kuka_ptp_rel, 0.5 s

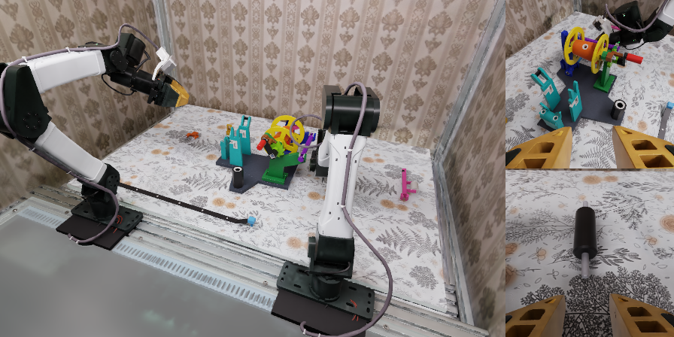R joints 14 111 41 41 10 6, 456 -225 40, 87 3 -49, 3 -100 0, 31. L joints 1 61 58 -46 55 41, 260 179 276, 42 -80 -43, -88 -48 3, 30. Camera -405 -304 598, 76 31 -58, 38 -92 0

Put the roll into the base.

R: PTP_REL {A1 -0.28, A2 2.58, A3 2.59, A4 0.07, A5 -0.68, A6 0.08}
R: GRIP(31.6)
L: GRIP(30.1)
